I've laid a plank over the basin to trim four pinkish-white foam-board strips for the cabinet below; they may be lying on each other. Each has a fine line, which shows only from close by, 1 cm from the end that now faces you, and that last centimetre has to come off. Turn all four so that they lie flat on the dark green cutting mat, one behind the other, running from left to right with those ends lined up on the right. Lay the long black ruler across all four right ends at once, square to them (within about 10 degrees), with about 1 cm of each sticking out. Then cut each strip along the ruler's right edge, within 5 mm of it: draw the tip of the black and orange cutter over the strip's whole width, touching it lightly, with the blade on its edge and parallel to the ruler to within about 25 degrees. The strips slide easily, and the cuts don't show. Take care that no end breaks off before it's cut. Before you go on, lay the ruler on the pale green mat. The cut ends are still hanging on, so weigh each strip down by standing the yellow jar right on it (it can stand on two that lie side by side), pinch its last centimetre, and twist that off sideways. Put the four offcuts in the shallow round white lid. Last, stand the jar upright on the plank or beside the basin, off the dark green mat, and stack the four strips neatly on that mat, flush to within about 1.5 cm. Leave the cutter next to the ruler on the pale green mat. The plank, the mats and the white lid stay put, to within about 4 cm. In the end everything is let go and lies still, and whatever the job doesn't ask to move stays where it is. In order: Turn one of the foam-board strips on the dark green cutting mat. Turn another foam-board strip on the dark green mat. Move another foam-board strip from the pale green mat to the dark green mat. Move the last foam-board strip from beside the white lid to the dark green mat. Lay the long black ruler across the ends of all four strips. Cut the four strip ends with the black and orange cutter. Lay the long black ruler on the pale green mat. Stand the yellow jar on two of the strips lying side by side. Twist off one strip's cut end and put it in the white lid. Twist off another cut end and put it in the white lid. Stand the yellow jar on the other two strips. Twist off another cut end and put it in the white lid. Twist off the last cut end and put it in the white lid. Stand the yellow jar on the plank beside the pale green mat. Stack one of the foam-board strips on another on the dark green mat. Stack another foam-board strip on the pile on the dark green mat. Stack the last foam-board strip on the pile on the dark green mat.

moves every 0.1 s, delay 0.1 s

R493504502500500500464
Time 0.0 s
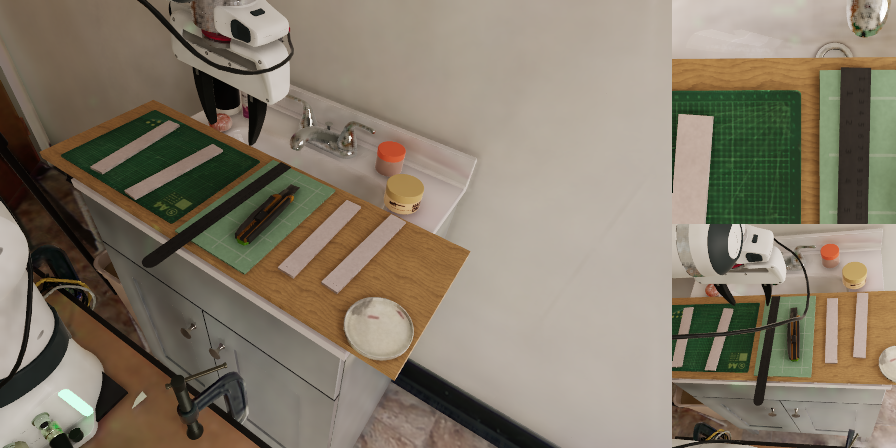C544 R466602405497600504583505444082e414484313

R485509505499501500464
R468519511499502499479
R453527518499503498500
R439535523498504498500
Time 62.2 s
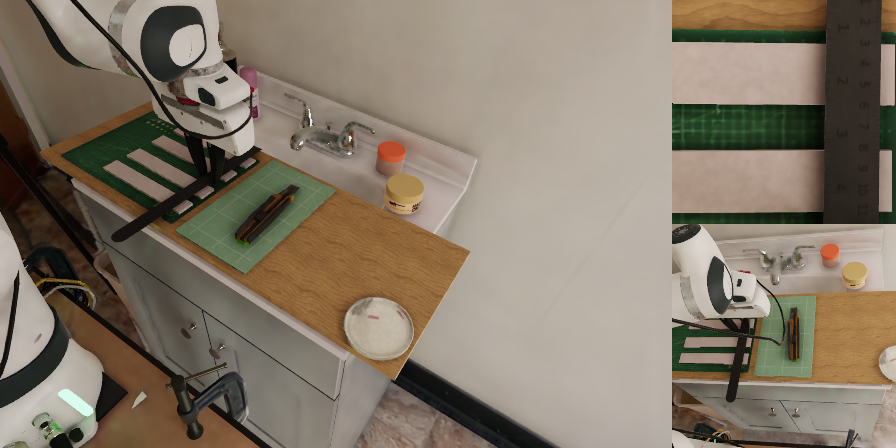C544 R452629408501600499583499445026e421485331

R497498499
R497498499
R497498499
R497498499
R497498498
R497498498
R498498498
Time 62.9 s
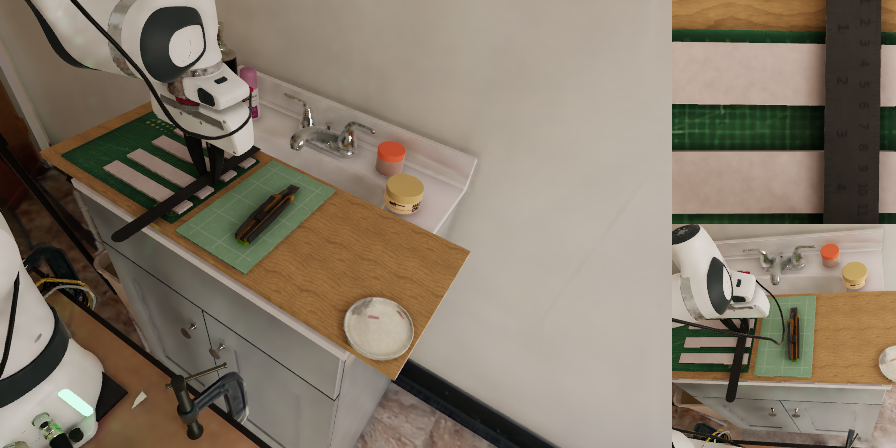C544 R452629408501600500583499445026e422485331

R499498497
R500498497
R500497498
R500497498
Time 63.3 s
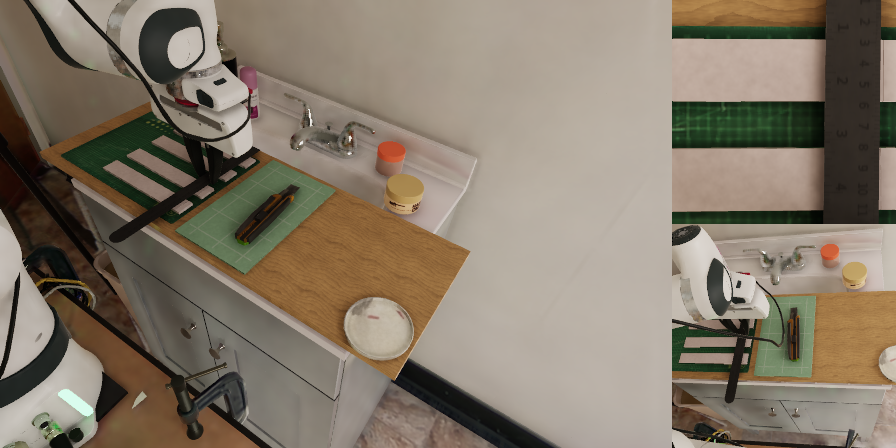C544 R451630408500600500583500444026e422485331

R500497499
R500497499
R500498499
hold
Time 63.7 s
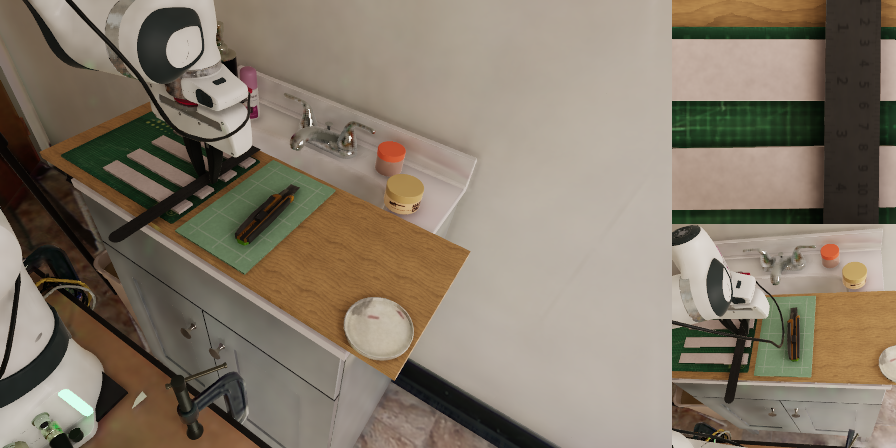C544 R451629408500600500583500444026e421485330

hold
hold
hold
hold
R500500500499499501514
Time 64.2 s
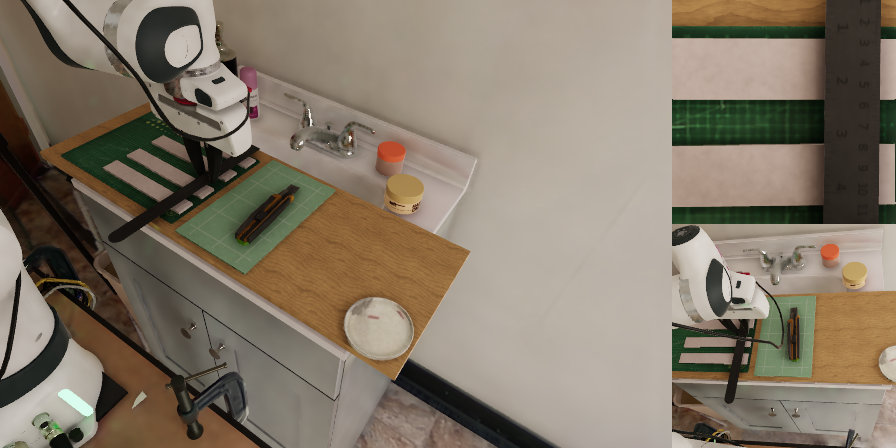C544 R451629407501600500583500444026e421485330

R500500500499499501513
R500500500499499501508
hold
hold
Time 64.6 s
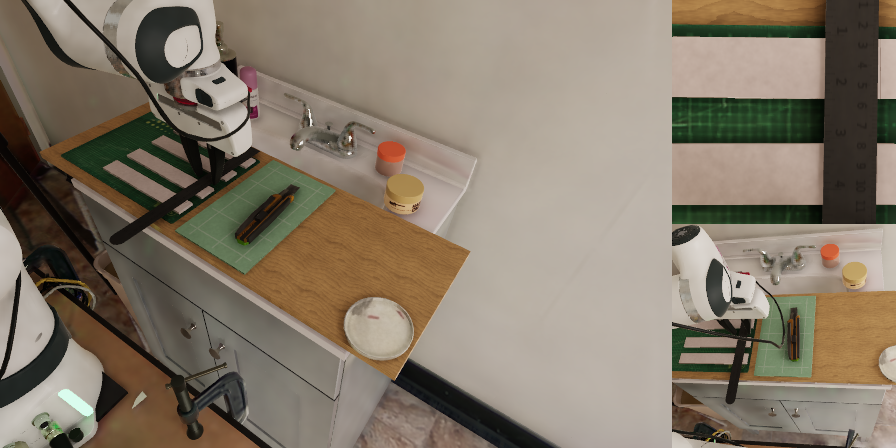C544 R451629407500600501583500445037e421485330

hold
R501492501
R501484502
R510471496502499499500
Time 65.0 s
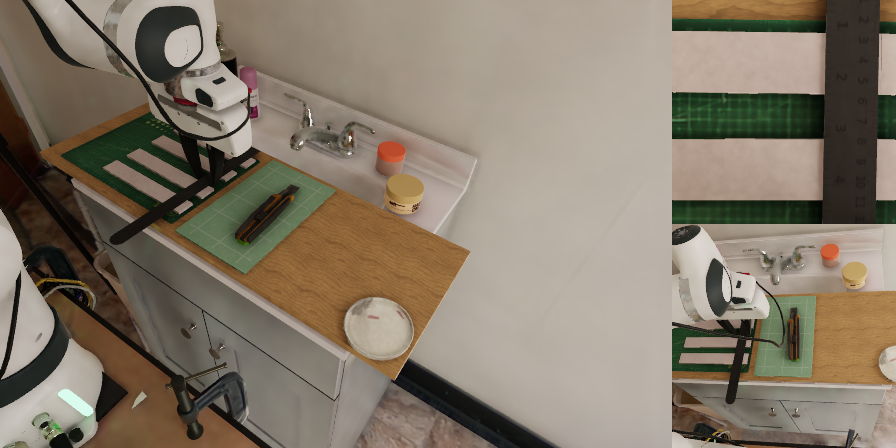C544 R451628407499600499583500445037e420485328

R518461489504499497500
R536467472508497495515
R550478457510496492515
R556491446511496491507
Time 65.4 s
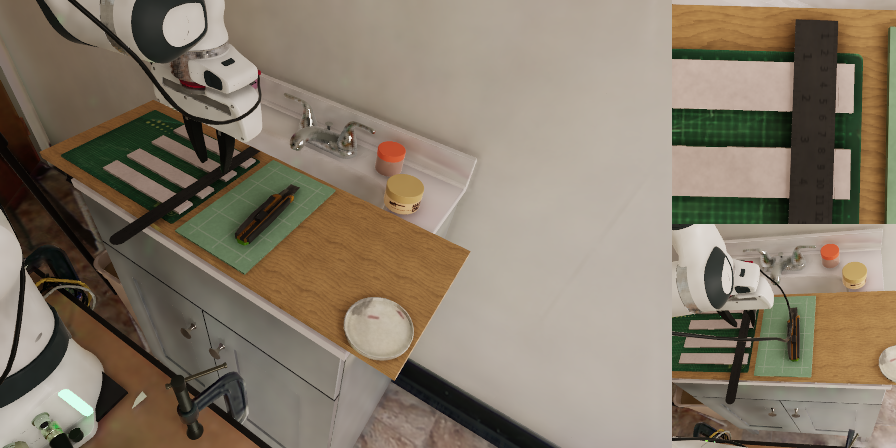C544 R459619404501600505585501448052e416484321

R557499444512497491500
R546501454510497492500
R536501465508498493500
R524500478506498495500
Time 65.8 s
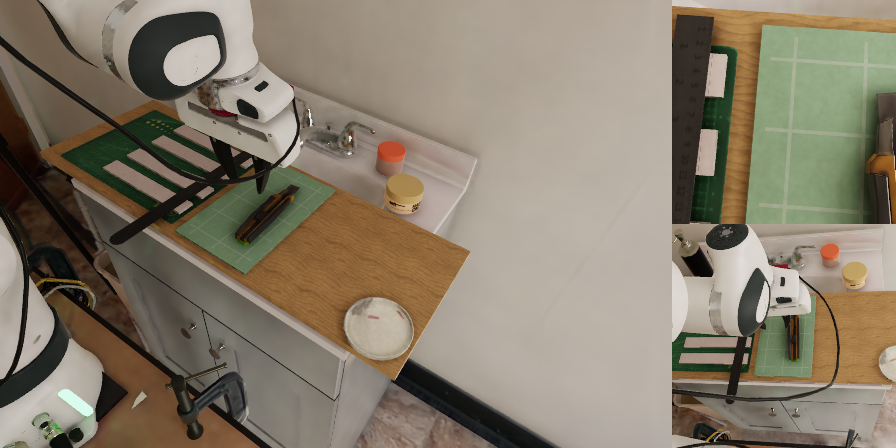C544 R475619389507599515587501451052e413484312

R517499486505499495500
R511499491504499496500
R509499493503500497500
R506499495502500497500
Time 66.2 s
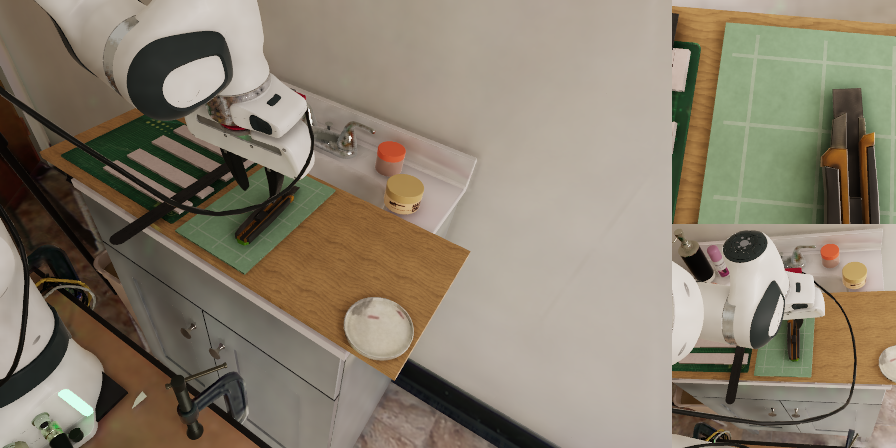C544 R479619386509598518588501452052e413484310

R505498496502500497500
R504498497502500497500
R504499496
R503499496
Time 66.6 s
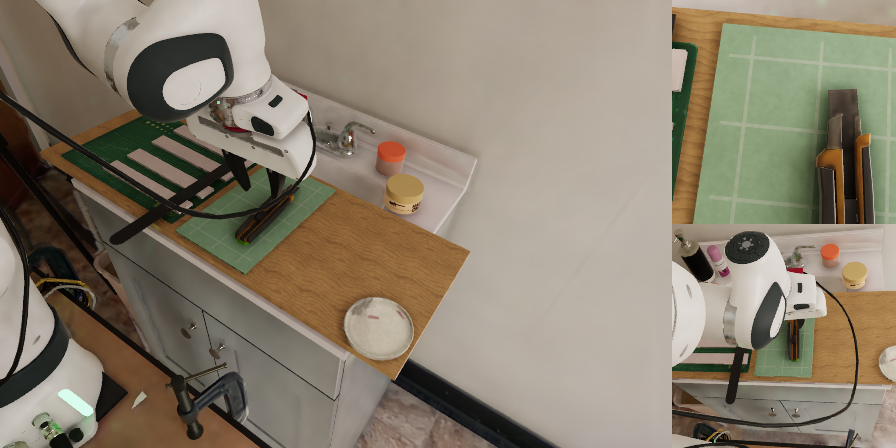C544 R479619386509598518588501452052e413484310

R503499496
R503499496
R502499496
R502499498
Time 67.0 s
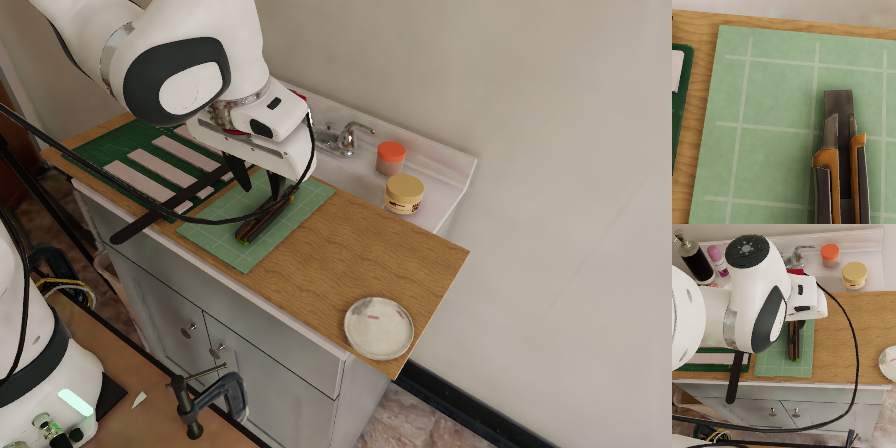C544 R480619385511597520588500452052e413484310

hold
hold
hold
hold
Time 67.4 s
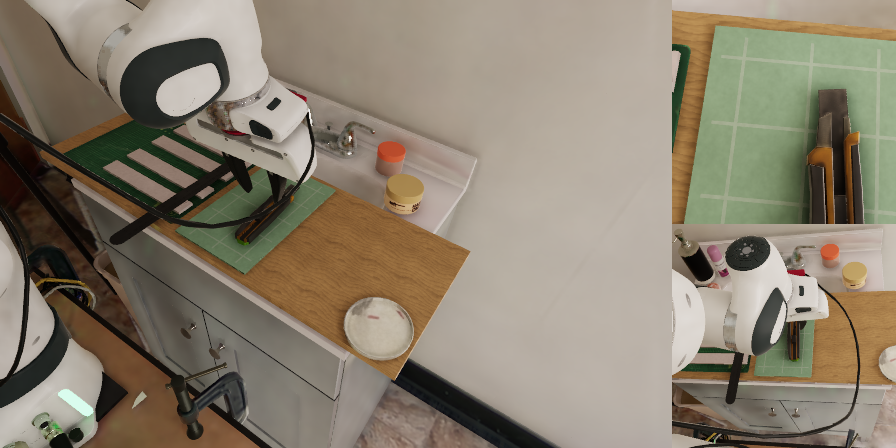C544 R480618385511597520588500452052e412484309

R500507501
R500513501
R500519501
R500523501
R500525502
R501525503
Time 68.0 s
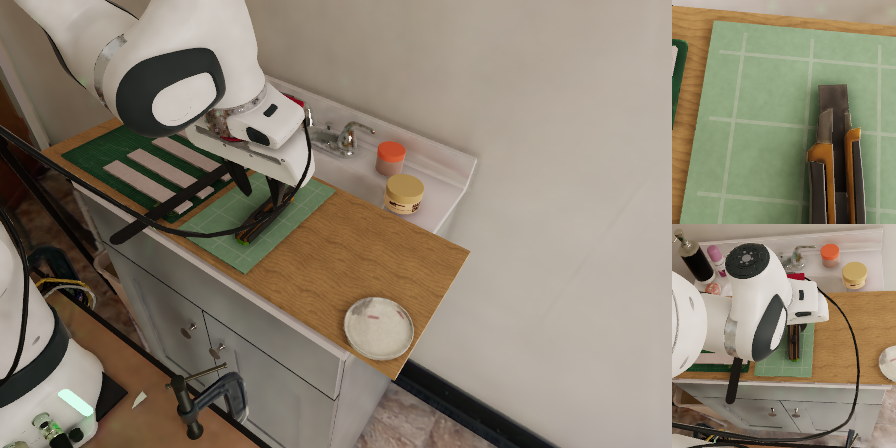C544 R480621384513597521588499452052e414484311

R501523504
R501522505
R501519505
R500517505
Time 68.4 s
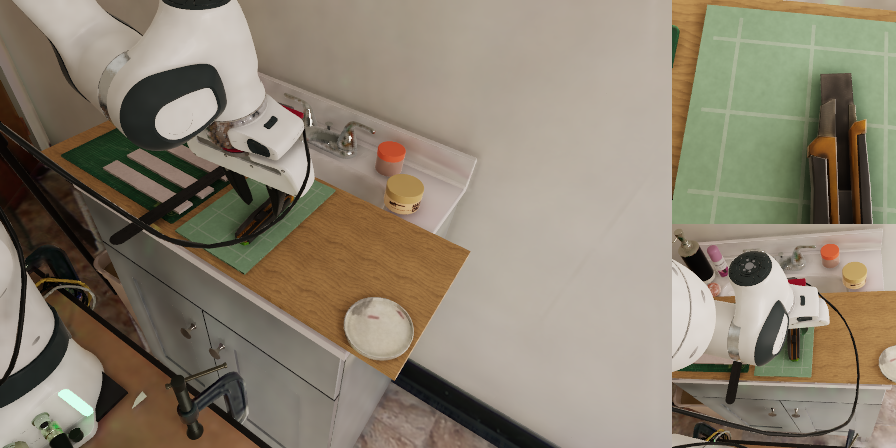C544 R480624384513597521588499452052e416484314

R500516505
R500515506
R500513506
R500512506
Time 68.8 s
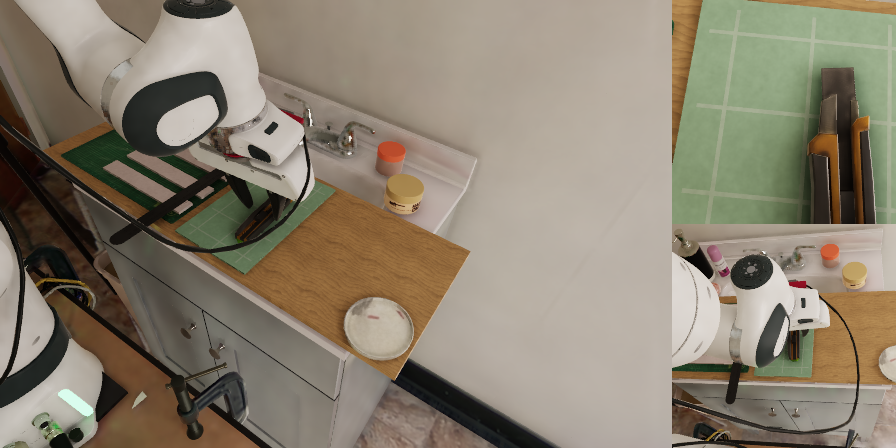C544 R480626384513597521588499452052e418484316

R500510506
R500510506
R500509506
R500509506
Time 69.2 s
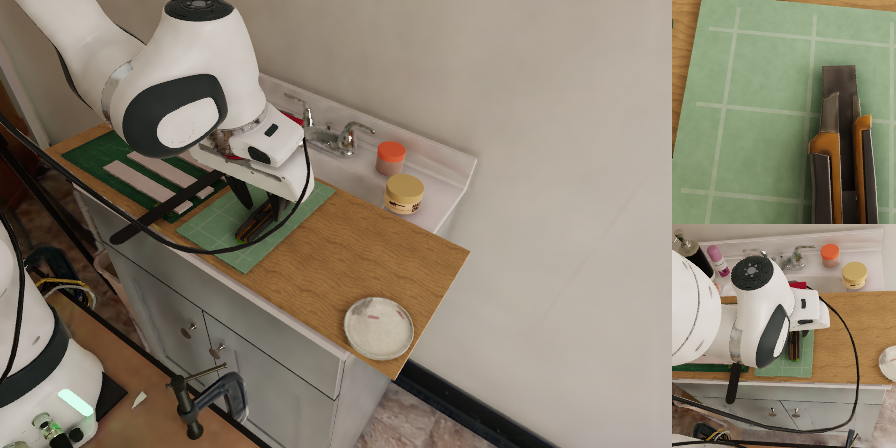C544 R480627384512597521588499452052e419484317

R501507505
R502505504
R502502502
hold
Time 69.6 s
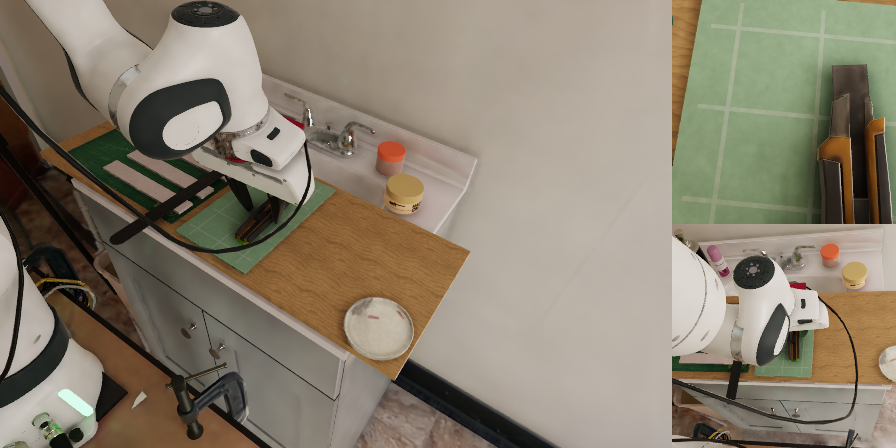C544 R480629386511597520588500452052e422484319

R500498499
R499497499
R499497499
R499497499
R499497499
R499497499
R499497499
R499497499
R499497499500500500460
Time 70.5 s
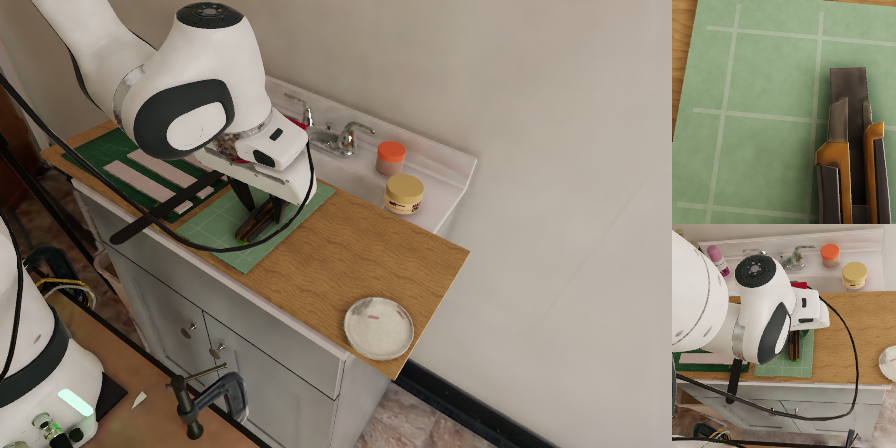C544 R480630386511597520588500452052e422484320

R499497499500500500460
R498498499500500500476
R498498498500500500482
R498499498500500501482
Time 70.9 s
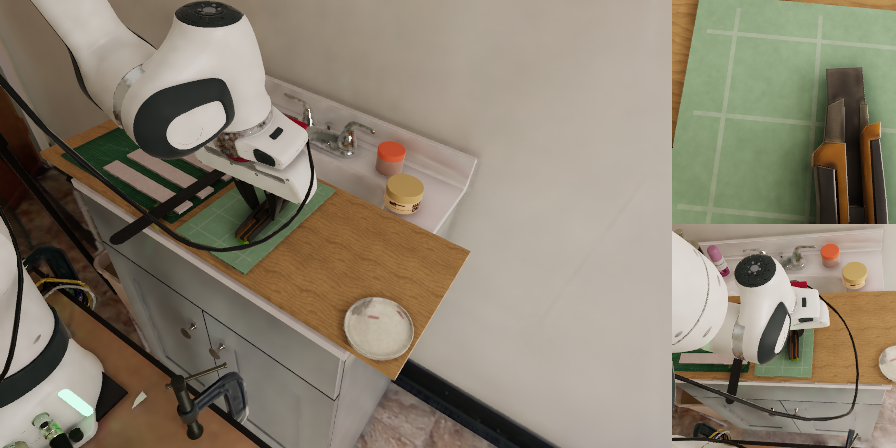C544 R480629386511597520588500452031e422484320

R498499498500500501482
R497500498
R498500498
R498500499
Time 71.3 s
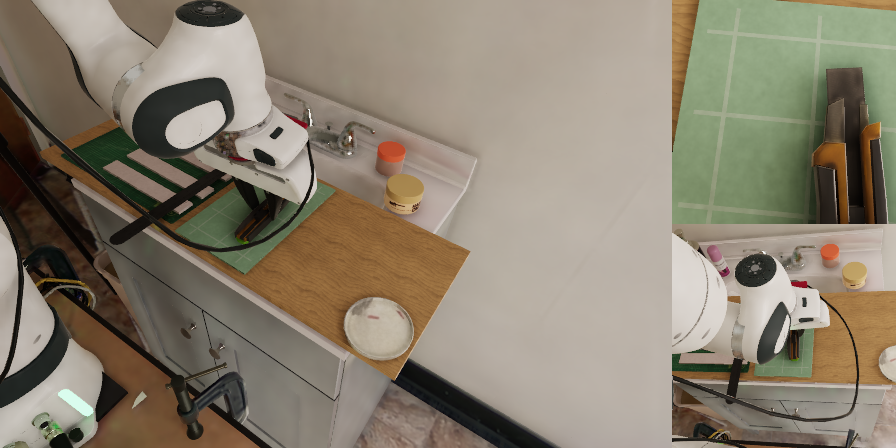C544 R480629386511597520588500452031e422484319

hold
R500491500
R500482500
R499462503500502503490
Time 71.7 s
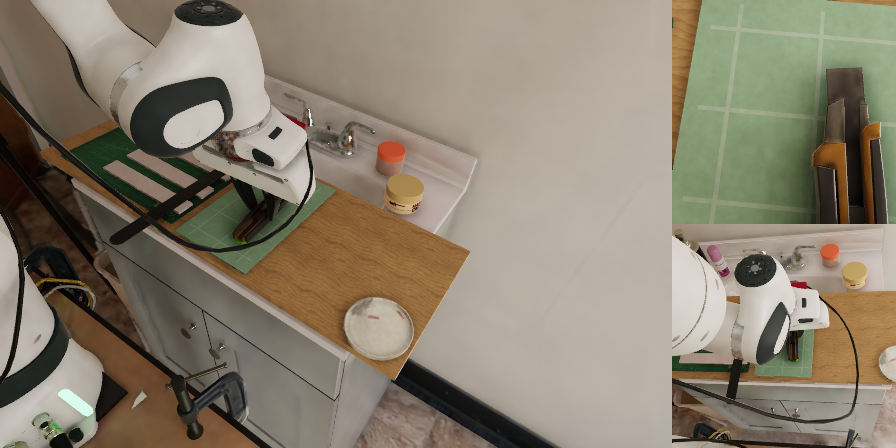C544 R479628385510598520588501452031e419484316

R499444505501504505490
R497446514502511515490
R494455521504518524490
R492471527504521531490
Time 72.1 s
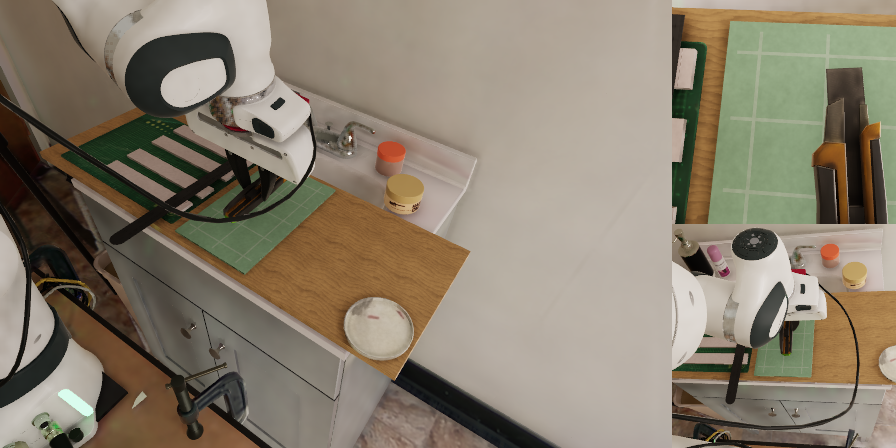C544 R476614387498598521583514446031e414484307

R494485531503522534490
R497494532502522535490
R501500532500522535490
R504504532499521535490
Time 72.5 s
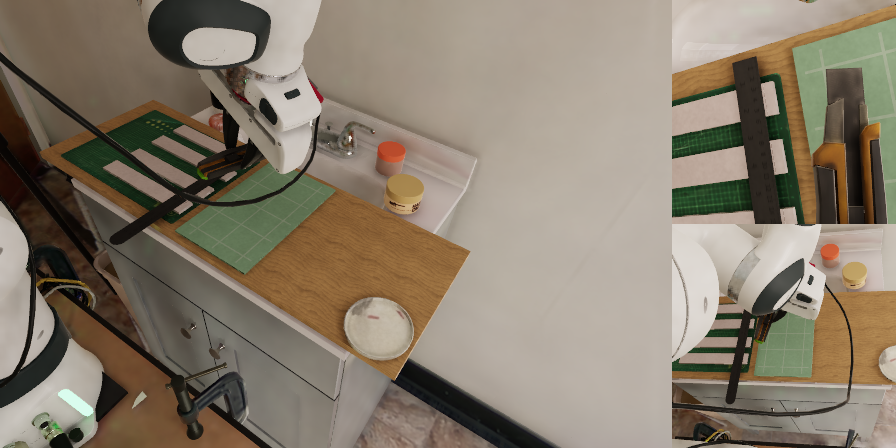C544 R468605395467589533558546433031e417484306

R506506532498521535490
R506507532497521536490
R506508531496522536490
R506509530496522536490
